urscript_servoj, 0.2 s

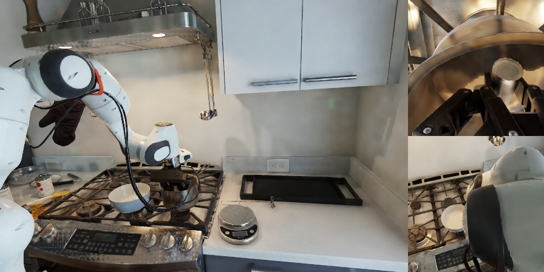R joints 16 24 -6 -121 14 156 -28, 612 110 87, 16 8 -98, -44 90 0, 32. Camera -12 -566 587, 75 61 -25, 61 -79 -8
servoj([0.2788, 0.4222, -0.1010, -2.1173, 0.2466, 2.7265, -0.4924])
rq_move(164)

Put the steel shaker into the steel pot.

servoj([0.2695, 0.4479, -0.0952, -2.0865, 0.2553, 2.7292, -0.4939])
rq_move(132)
